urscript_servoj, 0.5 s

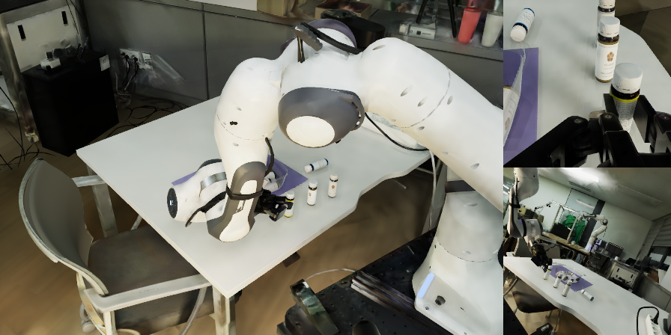R joints 60 55 -25 -109 -29 110 -31, 443 88 49, -2 -92 -40, -100 2 0, 22. Camera -307 679 836, 69 -44 -58, -54 -84 0
servoj([1.0504, 0.9517, -0.4343, -1.9030, -0.5134, 1.9154, -0.5346])
rq_move(191)

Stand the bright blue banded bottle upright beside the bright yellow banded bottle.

servoj([1.0558, 0.9135, -0.4209, -1.8896, -0.5122, 1.8675, -0.5462])
rq_move(109)
